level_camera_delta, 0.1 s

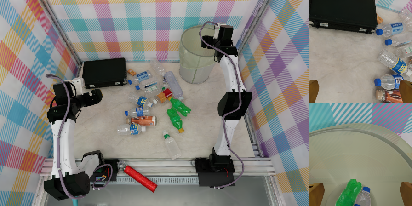R 319 659 787, 2 44 90, 100 0 -3, 83. L -325 698 444, 11 66 74, 96 -26 8, 87. Camera 970, -1 87 50, 100 2 0

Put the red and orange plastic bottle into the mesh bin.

R479473458494500507501 L494501497500497502501
